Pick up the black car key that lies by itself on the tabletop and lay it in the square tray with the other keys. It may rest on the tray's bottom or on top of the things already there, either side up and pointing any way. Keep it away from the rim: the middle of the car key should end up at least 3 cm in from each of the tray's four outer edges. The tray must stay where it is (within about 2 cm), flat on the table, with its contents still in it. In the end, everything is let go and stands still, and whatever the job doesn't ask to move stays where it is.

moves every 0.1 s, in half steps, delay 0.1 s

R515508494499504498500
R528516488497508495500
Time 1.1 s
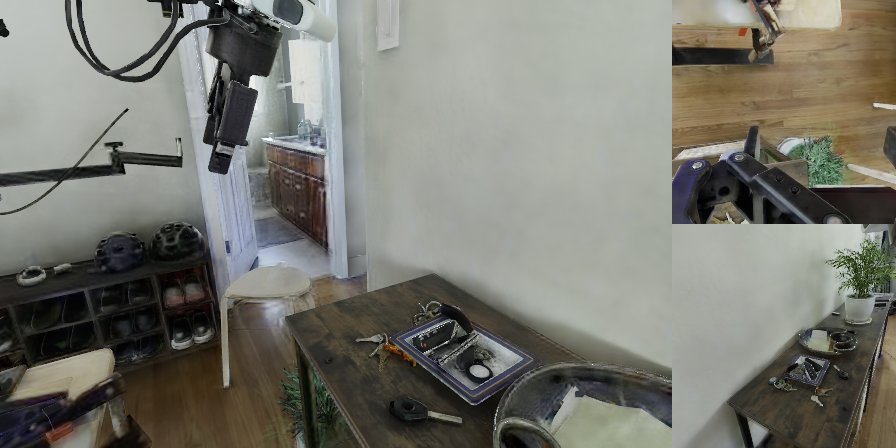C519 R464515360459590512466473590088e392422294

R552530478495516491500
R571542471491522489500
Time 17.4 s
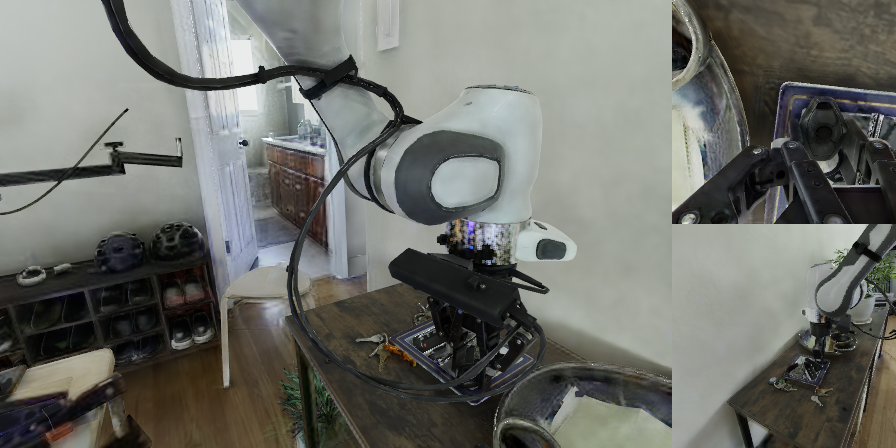C519 R544586344500600500440499580035e457448315

R515514505
R509514504
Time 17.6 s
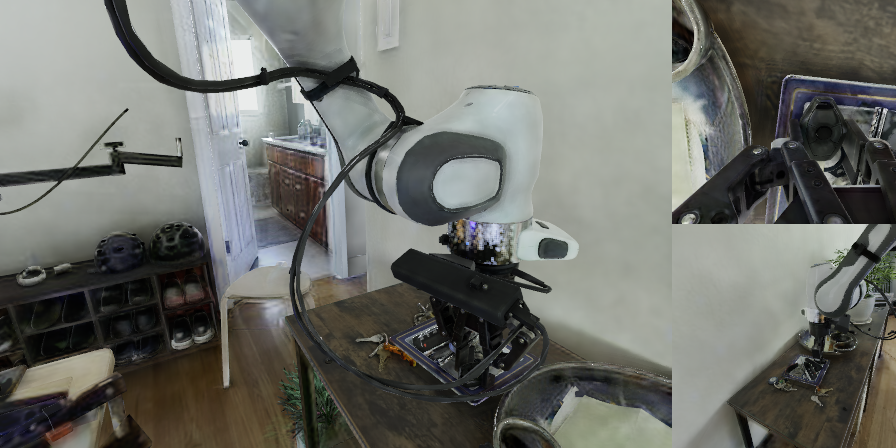C519 R545586344501600501440500580035e458448315

R500500500
R500500500
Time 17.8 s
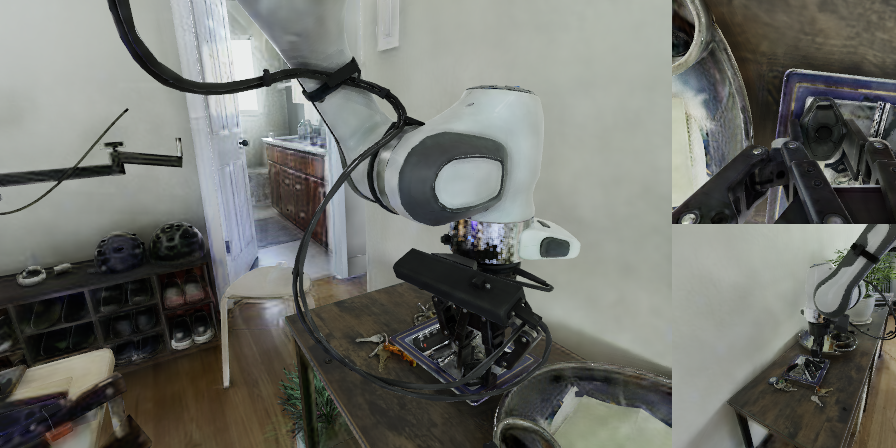C519 R546586344501600501440500580035e458449315

hold
hold
R499500498500500500514
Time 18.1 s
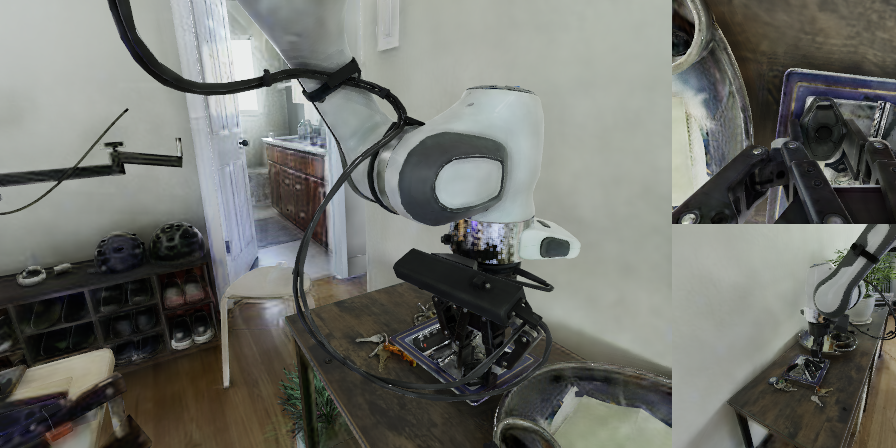C519 R546586345501600501439500580035e458449315

R499500498500500500505
R499500498500500500505
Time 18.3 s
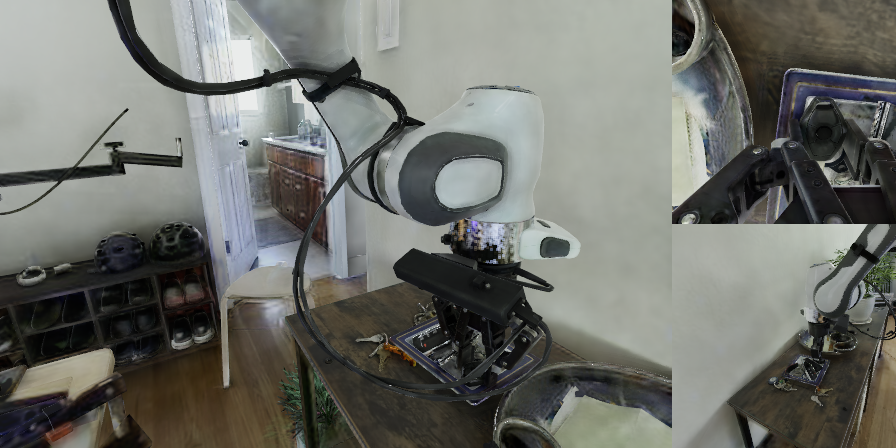C519 R546586344501600501440500580040e458449315

hold
hold
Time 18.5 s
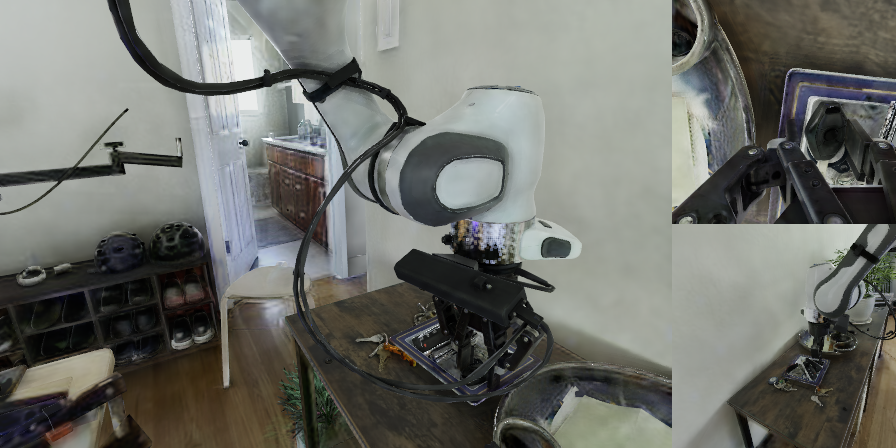C519 R546586344501600501440500580039e458449315

hold
hold
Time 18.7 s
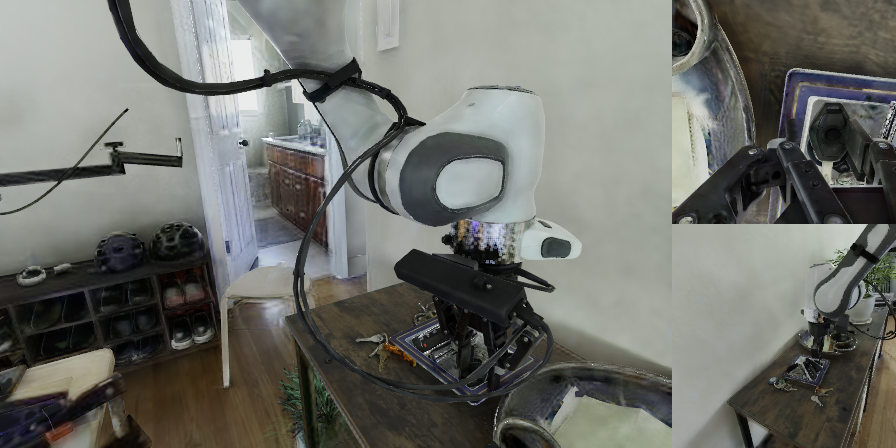C519 R546586344501600501440500580039e458449315

R499492498
R501486497
R501464497
R501444497
R498418497
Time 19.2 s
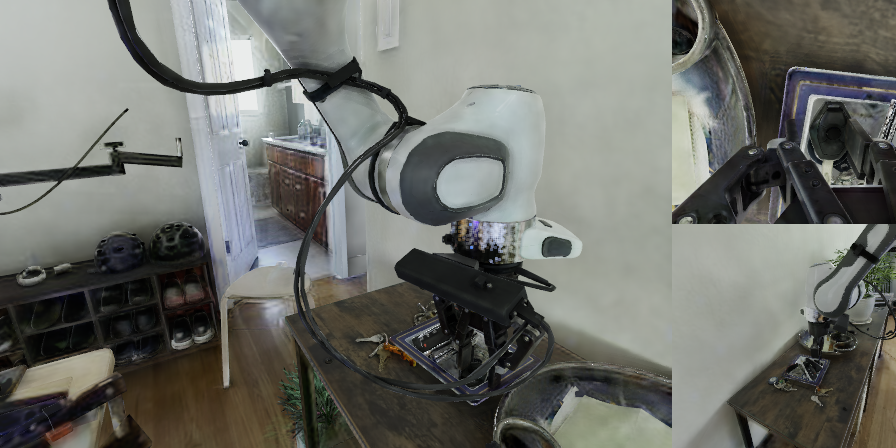C519 R547585344502600501440501580039e457448315

R492396495
R487388494500500504514
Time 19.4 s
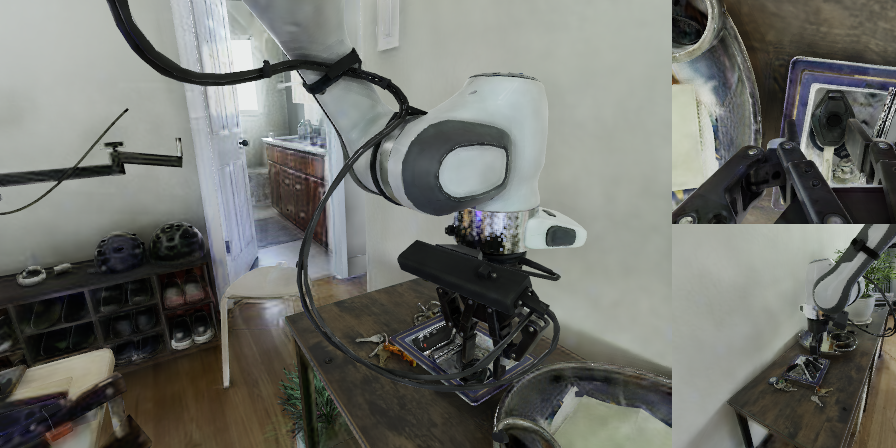C519 R548582345503600501440501580039e456447315

R483388494500500504514
R481404495500500504540
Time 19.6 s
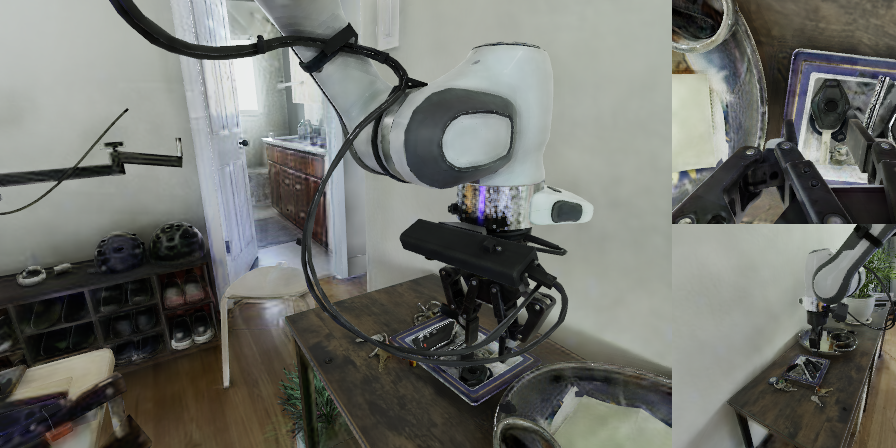C519 R549573344504600501440502580051e453443314

R479422496501500506537
R477450497501500506535
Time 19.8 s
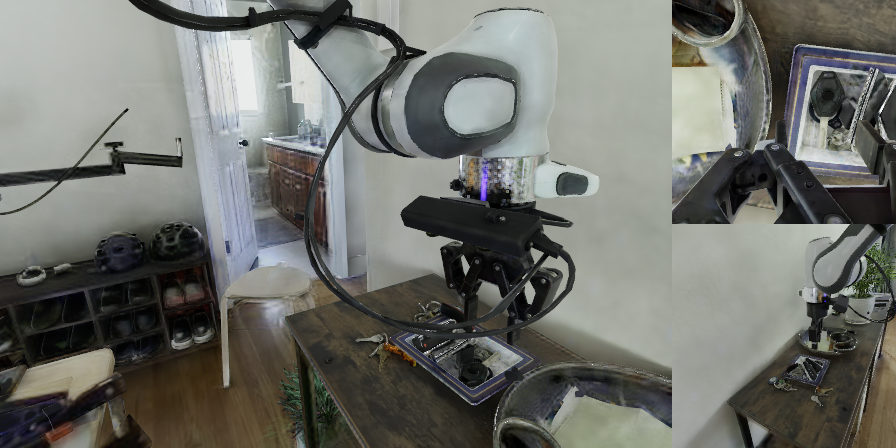C519 R549568344504600500440502580058e451442313

R477468497501500506527
R478480499501500506517
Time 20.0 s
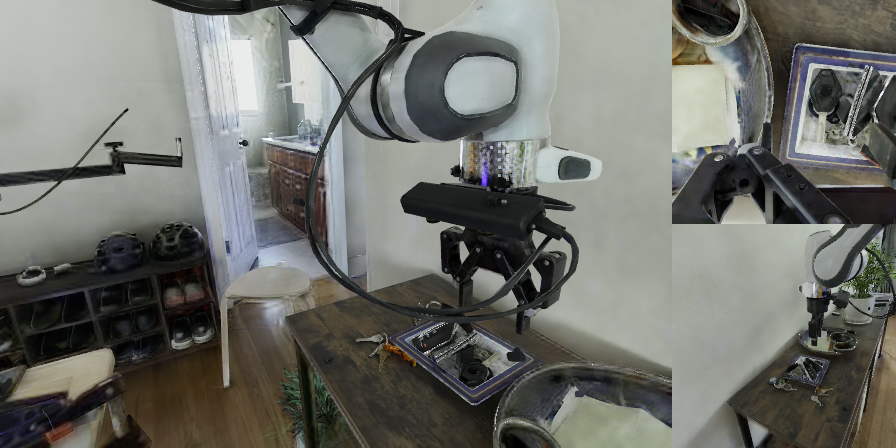C519 R549565344504600500440502580081e449440313

R477484500501500506507
R478484499501500506500
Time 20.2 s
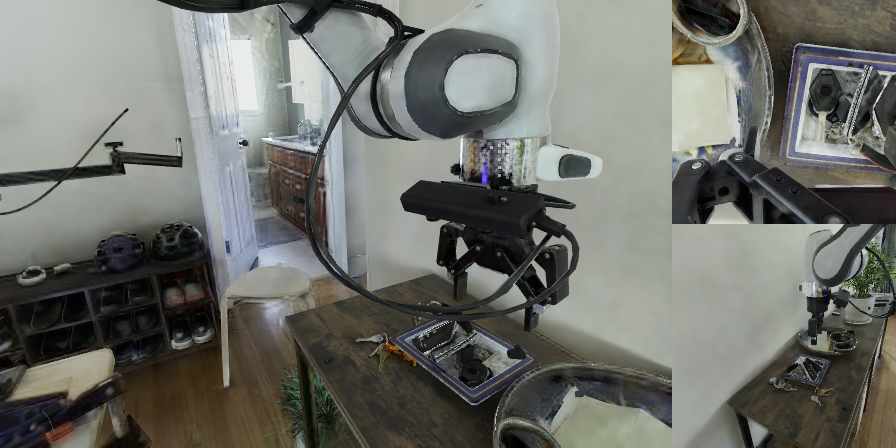C519 R549565344504600500440502580088e449440313

R478484499501500506500
R481484500
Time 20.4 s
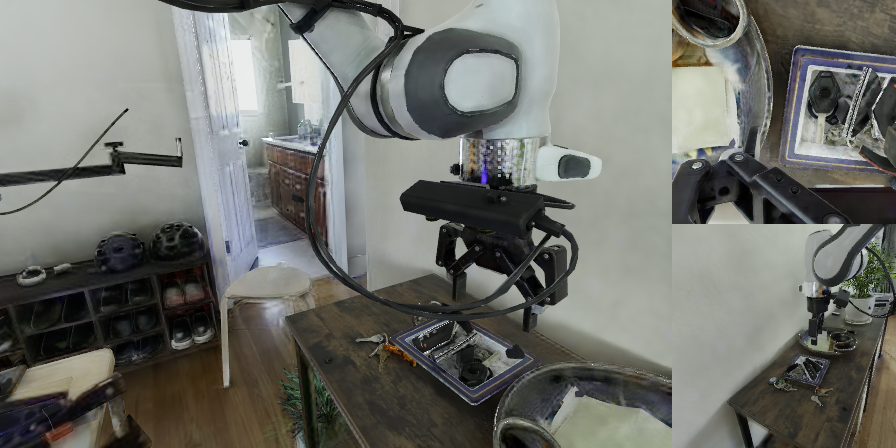C519 R549565344503600500440502580088e449440313

R487486501
R489490502
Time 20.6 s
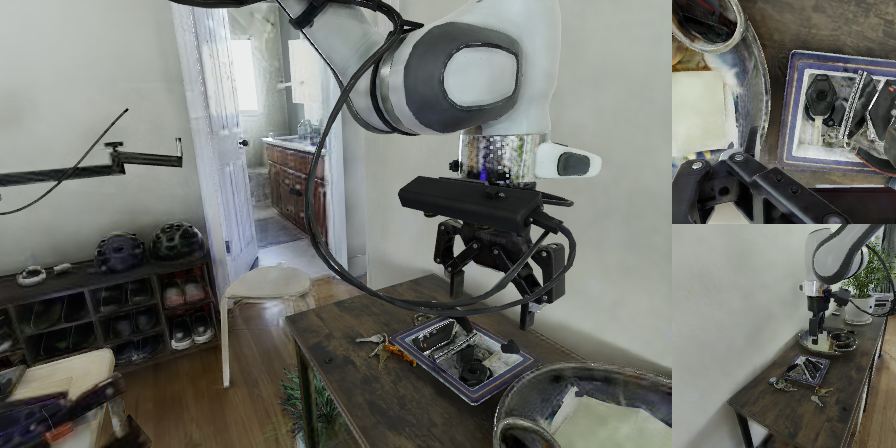C519 R548564344502600500440501580088e448439313

R494496501
R496502500
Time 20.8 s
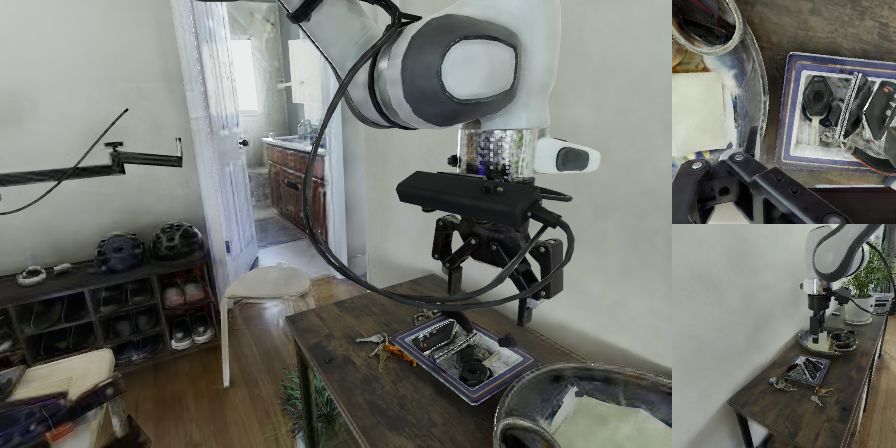C519 R547563344501600501440500580088e447439312

R498504501
R502504499
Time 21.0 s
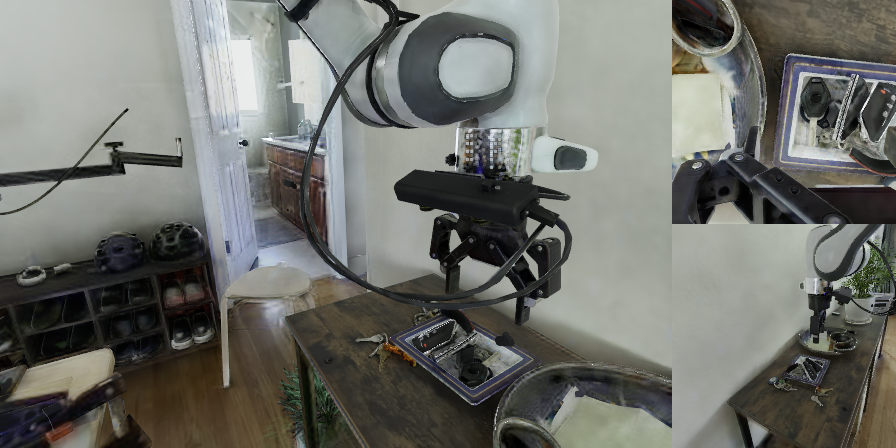C519 R546563344501600501440500580088e447439312

R504502500
R504502500
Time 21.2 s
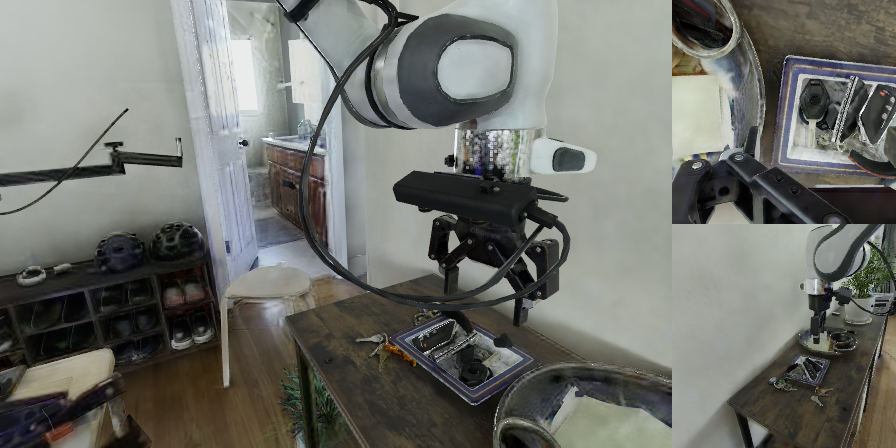C519 R546563344501600500440500580088e447439312

R504502500
R504502500
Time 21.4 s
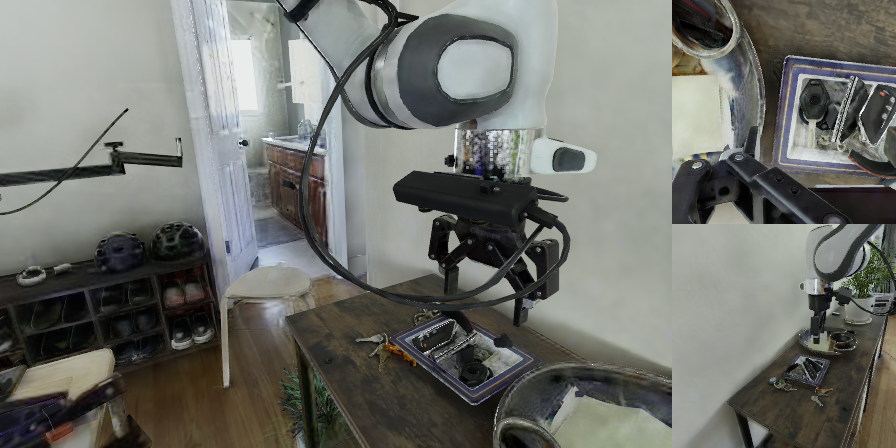C519 R546563344501600500440500580088e447439312

R504502500
R504502500
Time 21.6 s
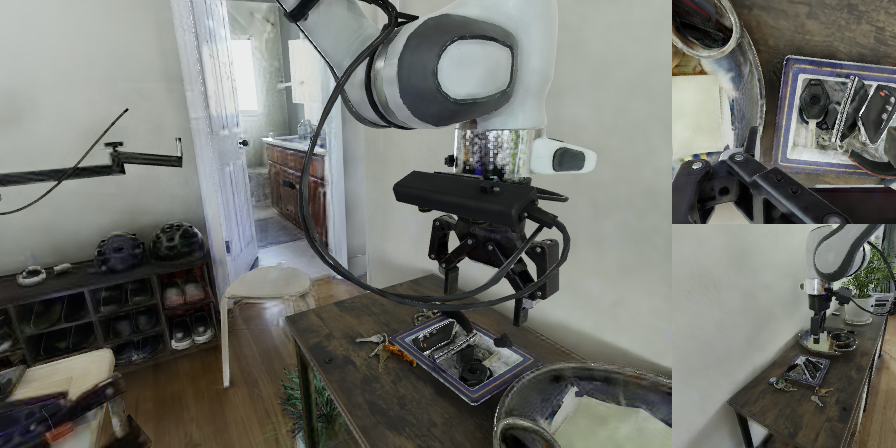C519 R546563344501600500440500580088e447439312

R505502501
R505502501
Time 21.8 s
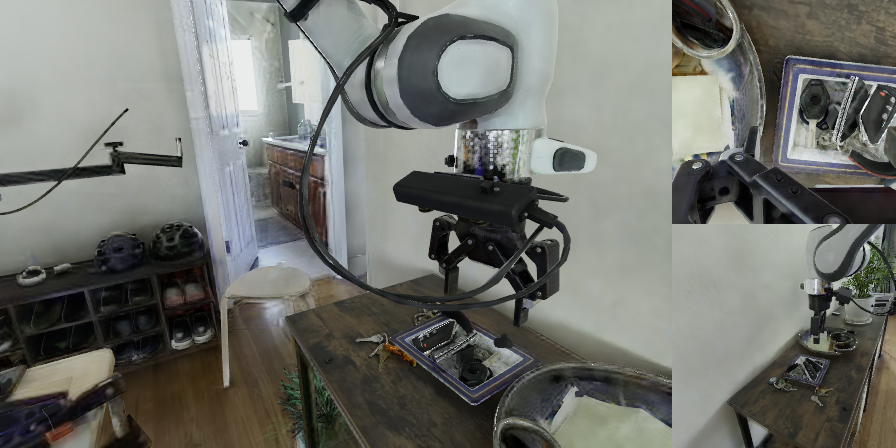C519 R546563344501600500440500580088e447439312

R505502501
R505502501
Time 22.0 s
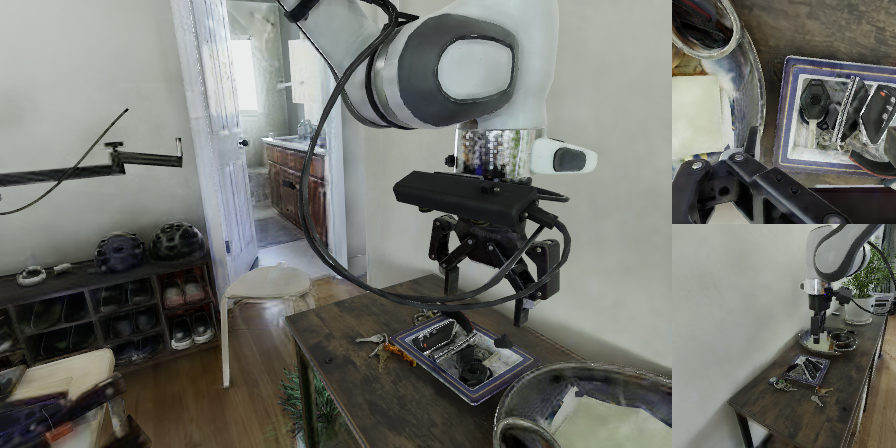C519 R546563344501600501440500580088e447439312

R505502501
R505502501
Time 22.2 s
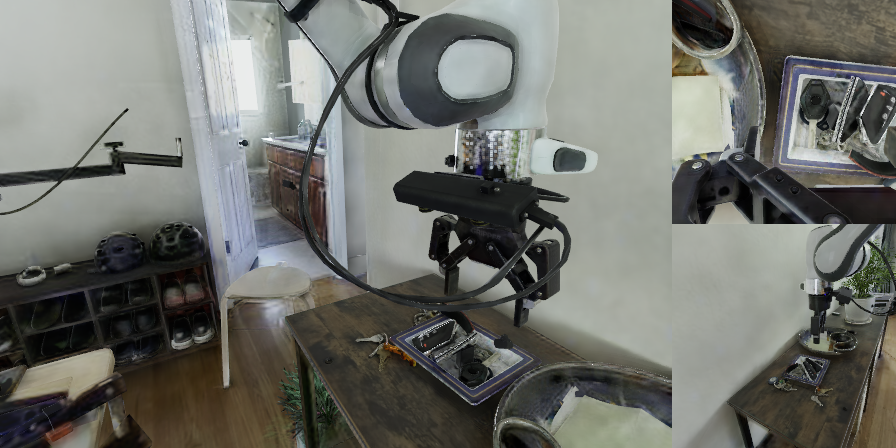C519 R546563344501600501440500580088e447439312

R504502502
R504502502
R503502501
done
